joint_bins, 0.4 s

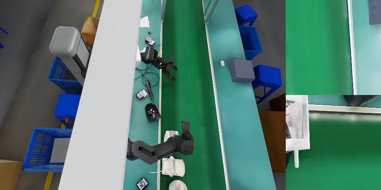R joints 90 -118 -72 -86 -27 13 63, 462 -326 177, -5 31 -95, 100 1 -5, 15. L joints 11 12 1 -126 12 55 -2, 481 223 138, 80 -14 -58, -17 -99 1, 92. Camera 214 -514 1368, -3 39 -92, 100 7 0

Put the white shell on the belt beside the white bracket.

145 122 125 148 121 109 110 0 128 128 128 128 128 128 128 255
